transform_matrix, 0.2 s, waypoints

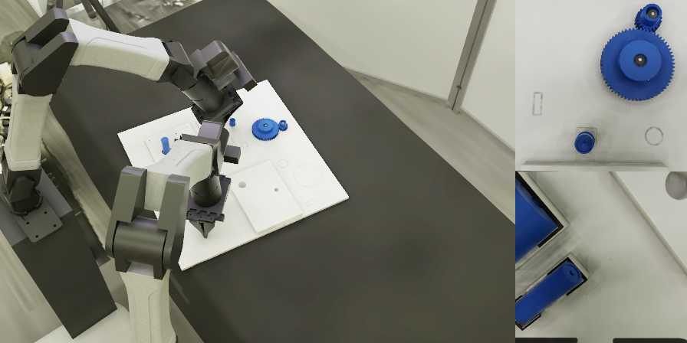R 248 -51 19, 10 7 -99, 63 -78 1, 0. L 416 142 34, 45 -10 -89, -20 -98 0, 9. Camera -62 -598 1098, 37 45 -81, 78 -63 0
right matrix: 0.774 0.625 0.097 0.248 0.621 -0.781 0.070 -0.051 0.120 0.006 -0.993 0.019; gripper: 0.000
left matrix: 0.872 -0.205 0.446 0.416 -0.181 -0.979 -0.095 0.142 0.456 0.002 -0.890 0.034; gripper: 0.009

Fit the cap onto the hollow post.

right matrix: 0.777 0.625 0.070 0.248 0.623 -0.781 0.052 -0.051 0.087 0.003 -0.996 0.019
left matrix: 0.874 -0.198 0.443 0.416 -0.176 -0.980 -0.090 0.142 0.452 0.001 -0.892 0.036; gripper: 0.000
